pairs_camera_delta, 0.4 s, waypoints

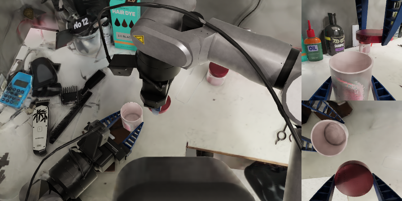R 22 3 820, -2 49 87, 27 -84 48, 55. L -48 48 859, 66 -65 38, 75 58 -32, 53. Camera 857, 1 -49 -87

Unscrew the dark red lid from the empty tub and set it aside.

R: position x=+61 y=+21 z=+74 rotation rx=-0.2 ry=+11.0 rz=+19.0 grip=-41 | L: position x=+0 y=+0 z=+0 rotation rx=+0.0 ry=+0.0 rz=+0.0 grip=-41
